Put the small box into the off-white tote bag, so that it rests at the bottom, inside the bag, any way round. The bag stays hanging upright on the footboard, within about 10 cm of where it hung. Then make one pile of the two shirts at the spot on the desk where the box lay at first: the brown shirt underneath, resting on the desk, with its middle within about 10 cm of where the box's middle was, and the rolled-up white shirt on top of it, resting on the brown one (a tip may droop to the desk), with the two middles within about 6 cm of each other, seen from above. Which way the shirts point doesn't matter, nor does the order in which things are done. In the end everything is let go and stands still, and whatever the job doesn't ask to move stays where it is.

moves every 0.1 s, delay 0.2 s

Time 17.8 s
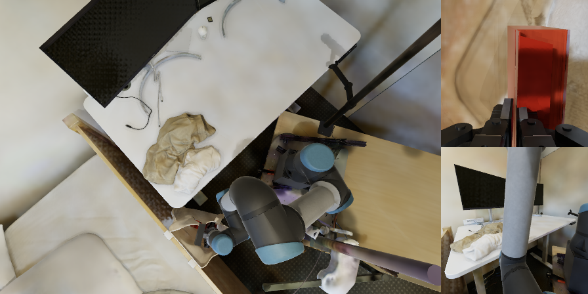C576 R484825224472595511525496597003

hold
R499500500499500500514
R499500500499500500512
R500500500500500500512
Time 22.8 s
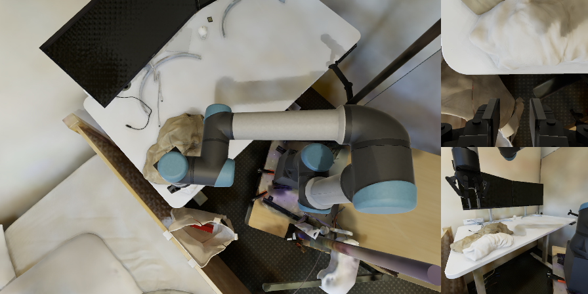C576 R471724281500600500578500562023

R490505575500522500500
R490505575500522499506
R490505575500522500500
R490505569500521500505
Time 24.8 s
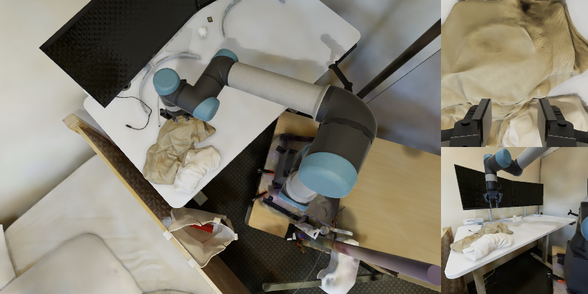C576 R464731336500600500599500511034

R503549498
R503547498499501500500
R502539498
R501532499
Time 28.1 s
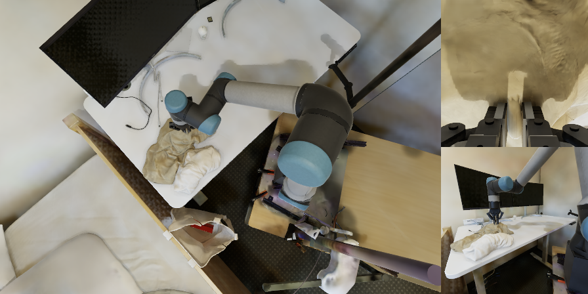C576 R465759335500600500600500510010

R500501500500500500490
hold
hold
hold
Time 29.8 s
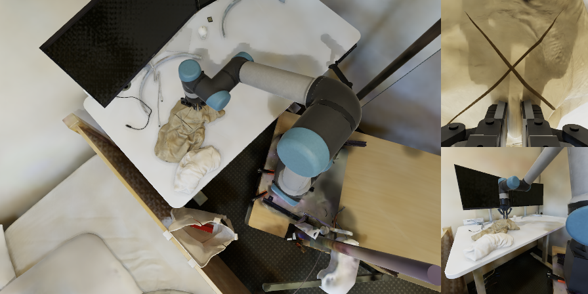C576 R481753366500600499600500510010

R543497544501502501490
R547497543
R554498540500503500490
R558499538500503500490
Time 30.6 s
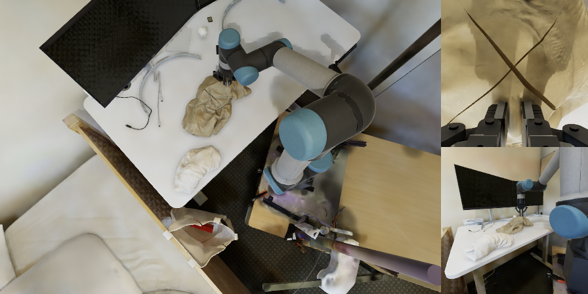C576 R515753393500600499600500504010

R563500535500504501490
R563500535500504501490
R563499536501503500490
R562500535501503500490
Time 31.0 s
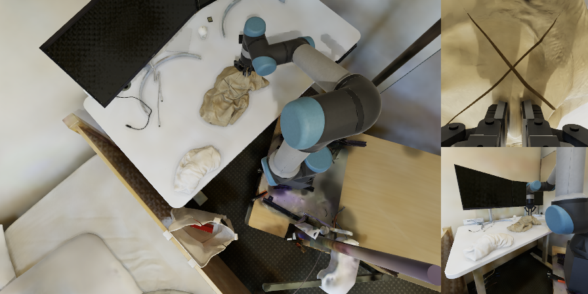C576 R538753406500600499600500499010

R563500536501503500490
R563500536500504500490
R561500538
R559500539500503500490
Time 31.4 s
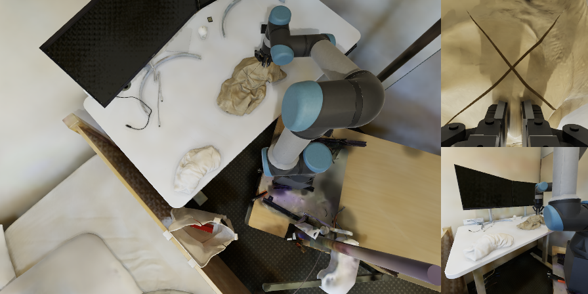C576 R563754420500600500600500495010

R556500542
R554500543
R550500546
R549499546
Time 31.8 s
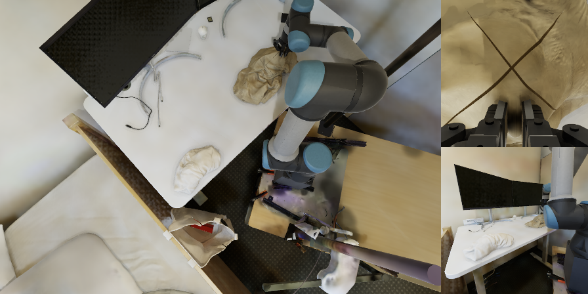C576 R583754434500600500600500493010

R545501545
R543503542
R530511531
R521515520
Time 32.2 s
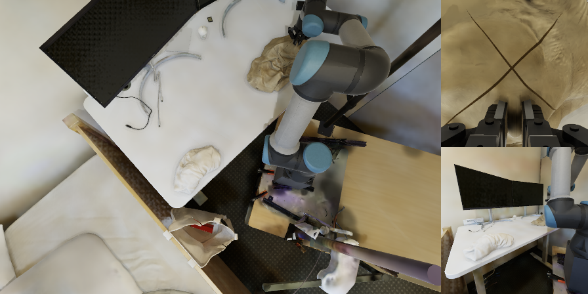C576 R598755448500600500600500493010

R511518511
R510516510
R506510506
R503505503
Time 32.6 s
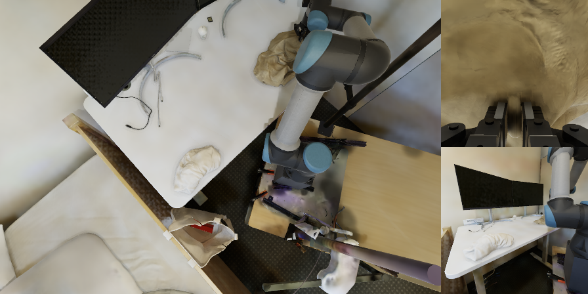C576 R604760454500600500600500493010

R501502501
hold
hold
hold
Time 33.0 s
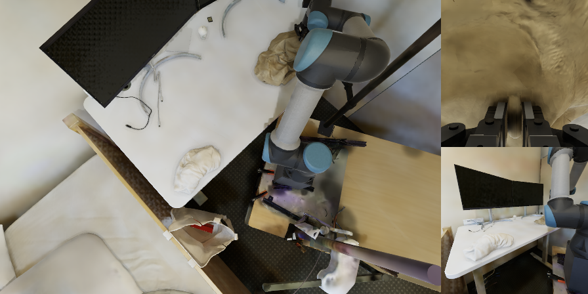C576 R604761455500600500600500493010

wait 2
R501501500500500500516
R501501500500500500516
R501501500500500500516
R500501500500500500508
hold
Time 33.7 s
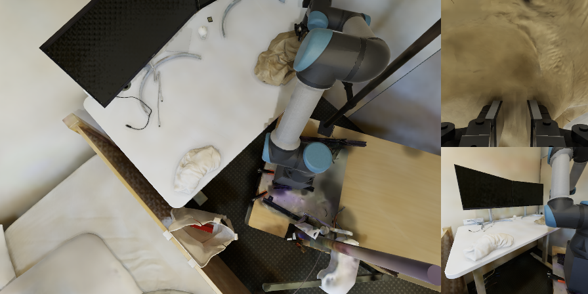C576 R604761455500600500600500493026

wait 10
R500489500
R500478500
R497461498
R495452496
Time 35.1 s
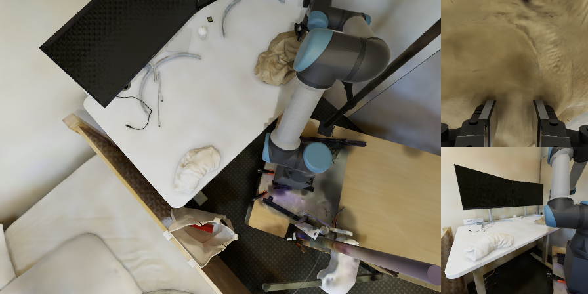C576 R604757455500600500600500493026

R476455484
R460464474
R443476463
R440481461
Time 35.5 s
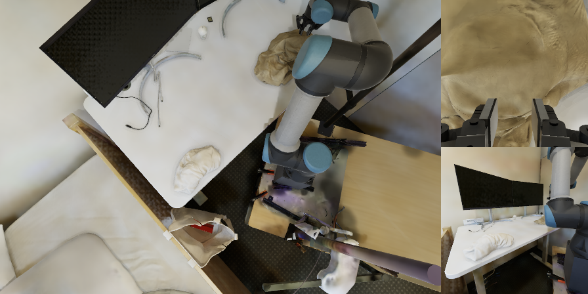C576 R595744448500600499600500493026

R437485459
R437486459
R437485458
R437486458
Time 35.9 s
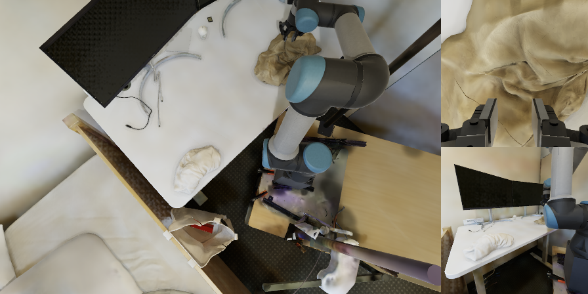C576 R572739434500600500600500493026

R438486458
R438487458
R439487455
R440487454
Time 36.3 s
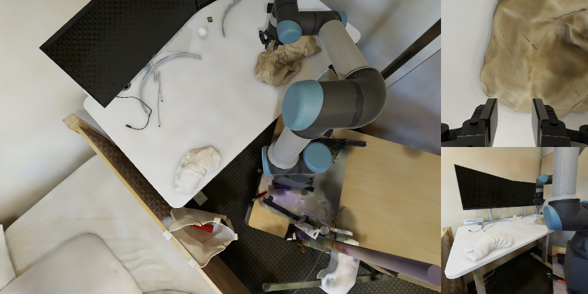C576 R553735420500600500600500493026

R442488450
R445489449500499500500
R448491444500498500500
R450492443500497500500
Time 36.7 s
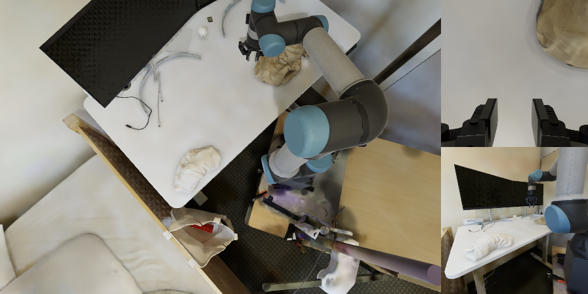C576 R529731401500600499600500493026

R453493439501497500500
R455494438501497500500
R460495435501496500500
R462496434500496500500
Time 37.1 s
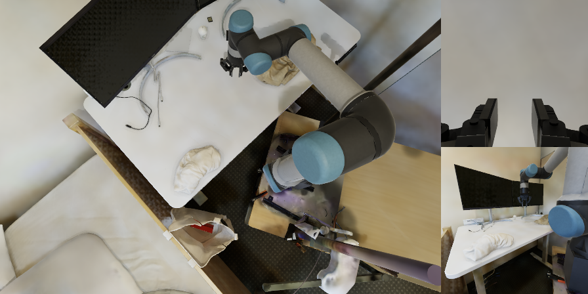C576 R514730382500600500600500497026

R466498432500495500505
R468499431500495500505
R471499429501495501505
R472499429501495501500
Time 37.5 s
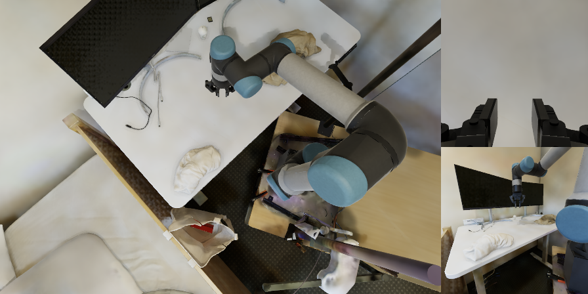C576 R501730358501600499600499503030

R472499429500495501500
R472500429500494500500
R472500429500495500500
R472500429501495500500
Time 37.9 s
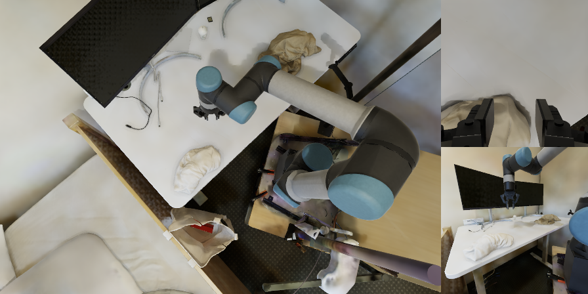C576 R491730332500600499600500509031

R473500434500495501500
R475499438500495501500
R481499454500497501500
R485498466501498500500
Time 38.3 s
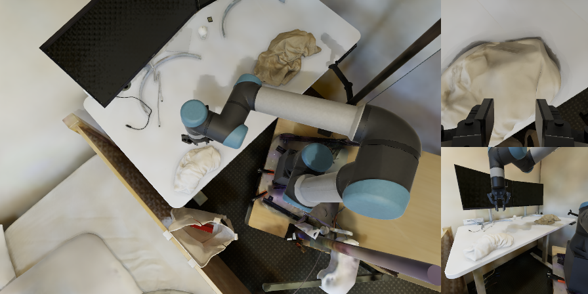C576 R482731308500600500599500516031

R493498484
R496498493
R499498500
R499498500
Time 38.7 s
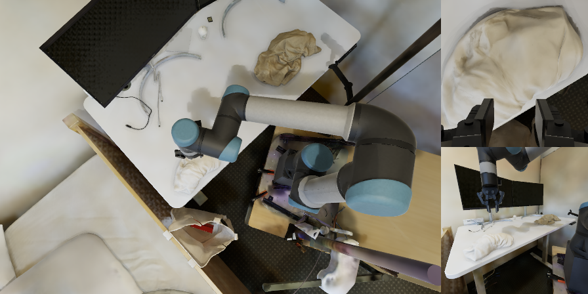C576 R478731299500600500598500517031

R499498500
R499498500
R499498500
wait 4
R501509500
R501518500
R502535501500501500500
R502544502
R503550502499502500500
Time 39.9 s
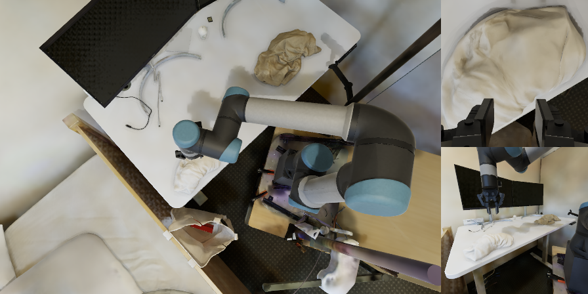C576 R478736299500600501599500517031

R503548501
R503540501
R502534500
R501526501
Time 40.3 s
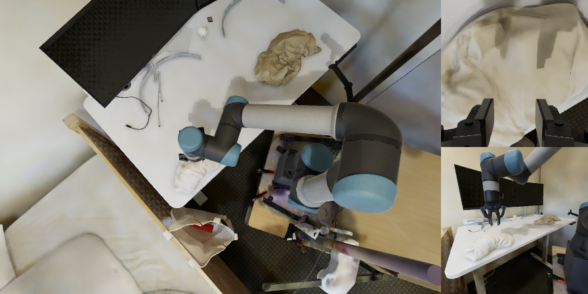C576 R479753300499600500599501515031

R501523500
R501514500
R502508500
R502503500
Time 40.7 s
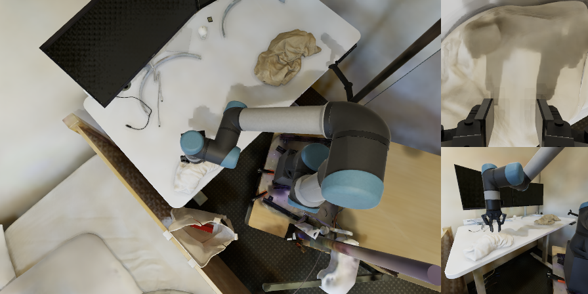C576 R479760300499600500599501515031

R502503500
R501502500
R501502500
R501502500
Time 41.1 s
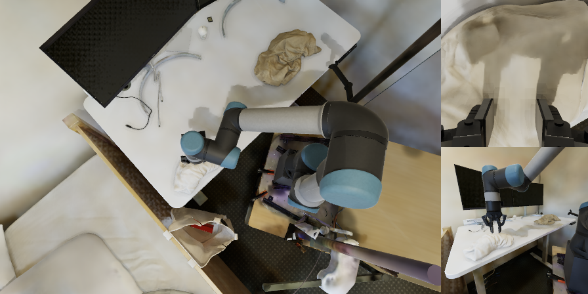C576 R479760300499600500599501515031

R500503500
R500503500
R500503500
R500503500
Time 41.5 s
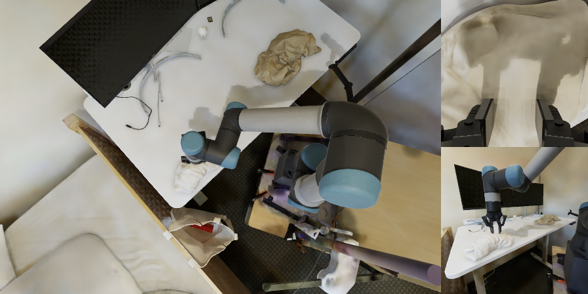C576 R479761300500600500599500515031

R500504500
R500504500
R500503500
R500503500
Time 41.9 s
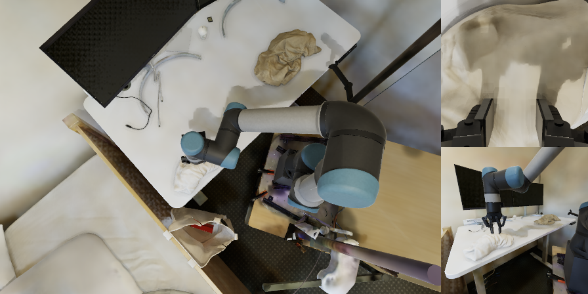C576 R479762300500600500599500515031

R500503500
R500503500
R500503500
R501504500
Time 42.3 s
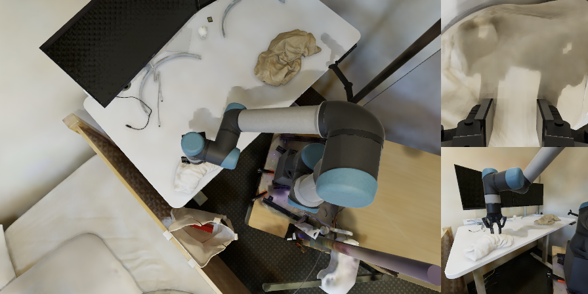C576 R479763300500600500599500515031

R500500500
R500500500
R500499500
hold
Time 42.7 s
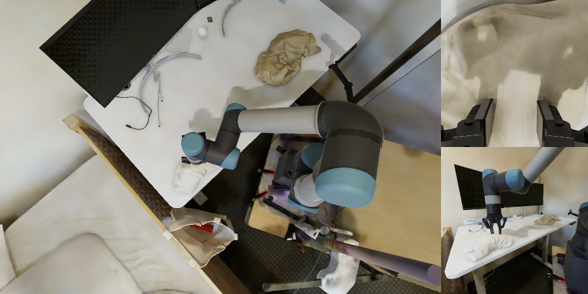C576 R479763300500600500599500515031

hold
R500499500500500500469
R500499500500500499469
R500500500500500500470
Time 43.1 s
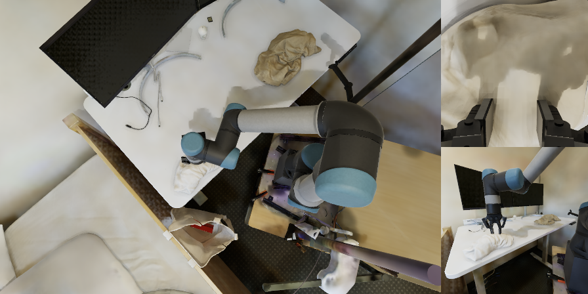C576 R479763300500600500599500515030

R500500500500500500485
R500501500500500500490
R500500500500500499490
R500500500500500500490
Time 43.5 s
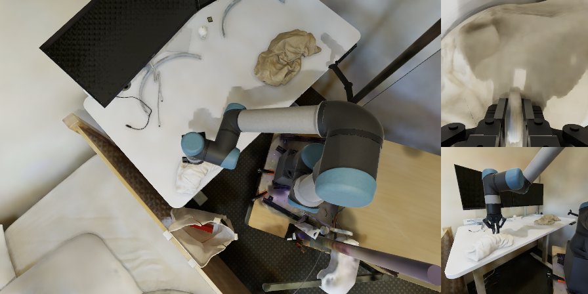C576 R479763300500600500599500515010

hold
hold
hold
hold
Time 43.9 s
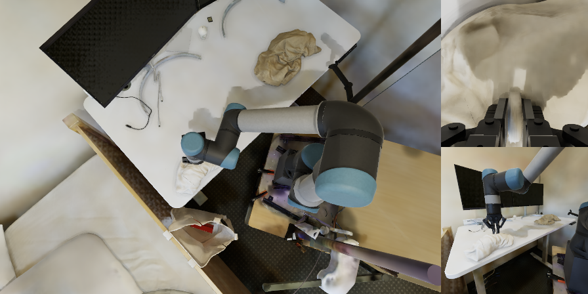C576 R479763300500600500599500515010

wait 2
R500490500
R500481500
R501464506
R501454511
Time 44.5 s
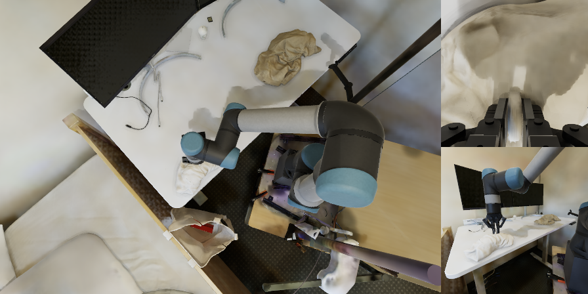C576 R479760300500600500599500515010

R503444519
R504442521
R511448535
R517455546
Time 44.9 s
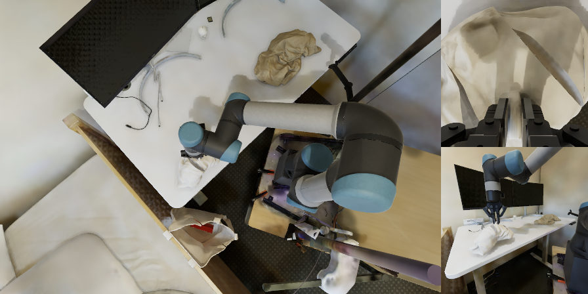C576 R481740307500600499599500515010

R526471561
R531480566
R534489569
R534489569
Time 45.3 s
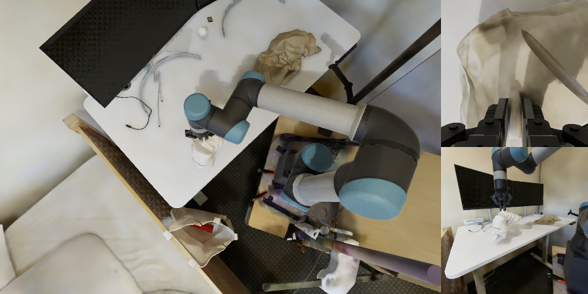C576 R488731325500600499599500515010

R534490569
R535490569
R535490568
R535489568
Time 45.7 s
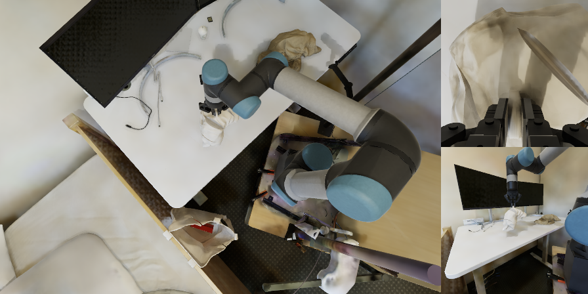C576 R501728349500600499599500515010

R537489568
R539490567
R543492565
R544493563
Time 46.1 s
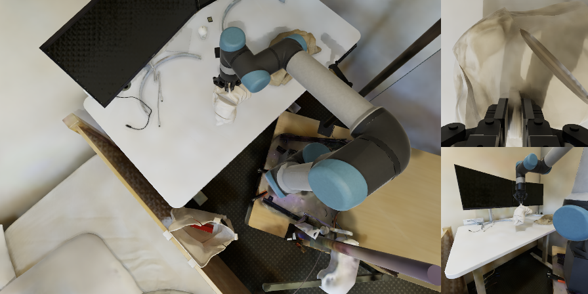C576 R516724377500600499599500515010

R548493561500501500490
R550493559
R554494557
R555495555
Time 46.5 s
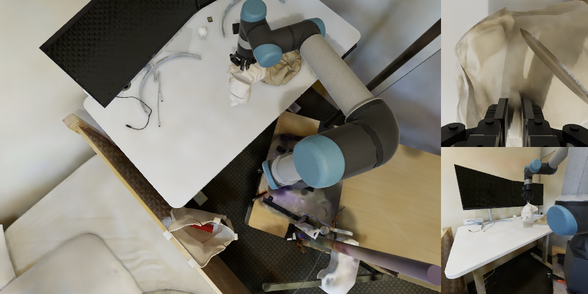C576 R531722396500600499599500515010

R557496552501501500490
R559496551
R561497549
R562497548500501500490
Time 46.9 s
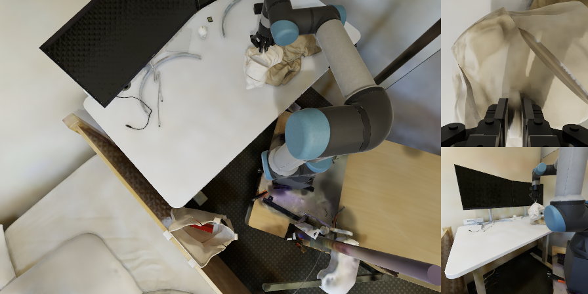C576 R552721415500600500599500514010

R563497547
R563497547
R562497547500501500490
R562498547
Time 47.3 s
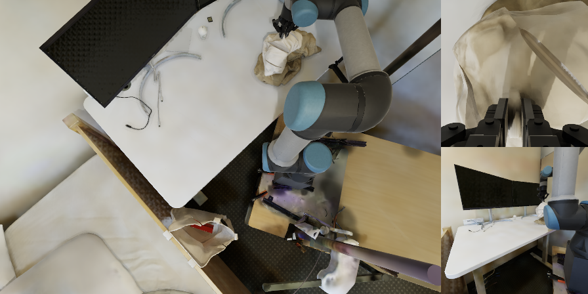C576 R574720432500600500599500513010

R551510539
R541523531
R522534516
R511537508
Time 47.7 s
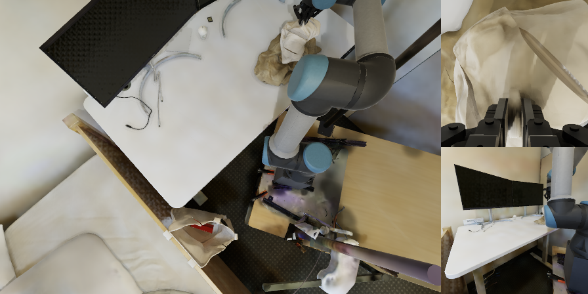C576 R594725447500600499599500512010

R502537501
R501535501
R501529501
R501524501
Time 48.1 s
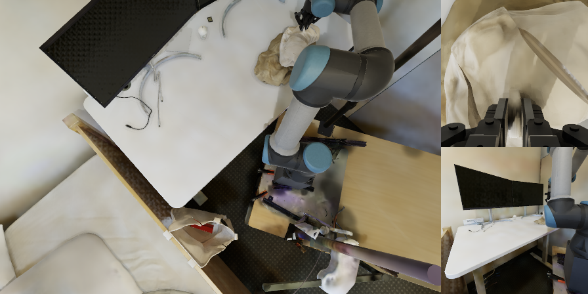C576 R596737448500600500599500512010

R500520500
R500519500
R500512500
R501506500
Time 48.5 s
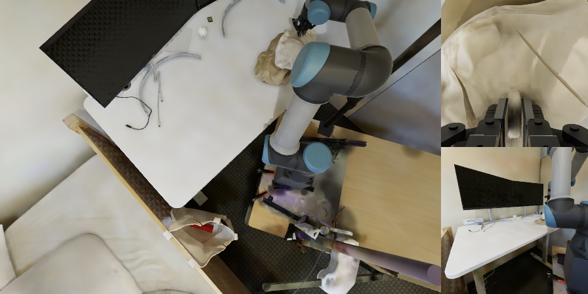C576 R596744448500600500599500512010

R500502499
R500502499
hold
hold
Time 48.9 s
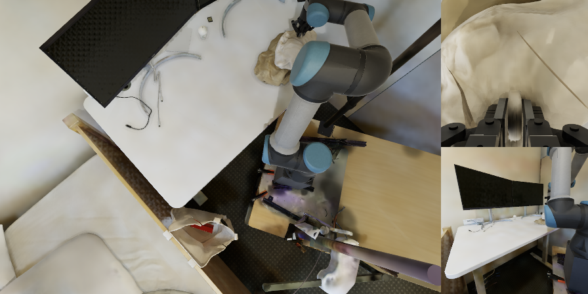C576 R596745448500600500599500512010

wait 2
R500502500500501500516
R500502500500501500516
R500501499500501500516
R500501499500500500508
hold
